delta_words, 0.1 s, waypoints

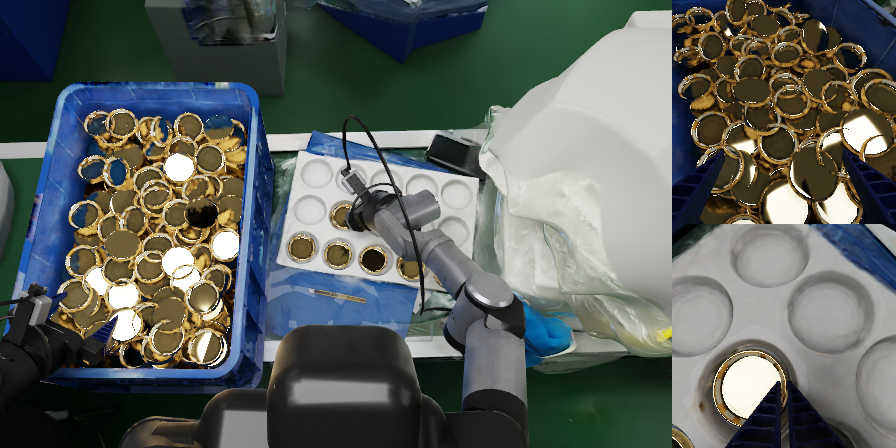R 39 1277 540, -37 81 46, 77 -1 64, 8. L -435 962 222, 32 60 73, 92 0 -40, 103. Camera 1304, -1 93 36, 100 1 0

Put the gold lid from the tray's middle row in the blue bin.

R down 2 near 1 tipaway 0 close 1
